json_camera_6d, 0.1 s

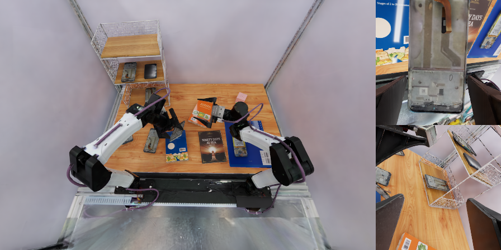R 50 -80 731, -98 -20 2, 19 -97 -15, 84. L -67 36 762, 45 24 86, 81 -51 -28, 76. Camera 864, -1 -51 -86
{"right": {"position": [0.050, -0.080, 0.731], "rotation": [-0.049, 0.139, -0.989, 0.195, -0.970, -0.146], "gripper": 0.084}, "left": {"position": [-0.067, 0.036, 0.762], "rotation": [-0.372, -0.825, 0.424, 0.811, -0.512, -0.283], "gripper": 0.076}}

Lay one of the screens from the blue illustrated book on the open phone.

{"right": {"position": [0.048, -0.078, 0.736], "rotation": [-0.051, 0.132, -0.990, 0.192, -0.972, -0.139], "gripper": 0.084}, "left": {"position": [-0.050, 0.007, 0.734], "rotation": [-0.293, -0.728, 0.620, 0.684, -0.612, -0.396], "gripper": 0.062}}
